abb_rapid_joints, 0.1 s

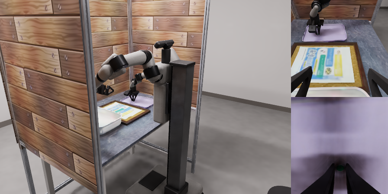R joints -46 45 -60 -92 -18 32 -66, 519 -208 16, 1 0 -100, 100 5 1, 16. L joints -64 91 -84 -102 64 -36 -76, 353 225 262, 0 -95 -33, -100 0 0, 80. Torso joints 579. Base. Camera -768 1194 739, 59 -73 -34, -78 -63 0
T_ROB_R: MoveAbsJ [-46.1,44.7,-60.5,-92.3,-17.8,32.5,-66.1], vmax, fine, tool0;
T_ROB_R: g_MoveTo 16.0;
T_ROB_L: MoveAbsJ [-64.1,91.4,-84.3,-101.8,63.6,-35.9,-75.9], vmax, fine, tool0;
T_ROB_L: g_MoveTo 80.0;
Set_torso [579.1];
Set_base [0.0,0.0,0.0];

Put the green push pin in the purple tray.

T_ROB_R: MoveAbsJ [-46.3,44.7,-60.4,-92.3,-17.7,32.5,-66.6], vmax, fine, tool0;
T_ROB_R: g_MoveTo 29.7;
T_ROB_L: g_MoveTo 79.1;
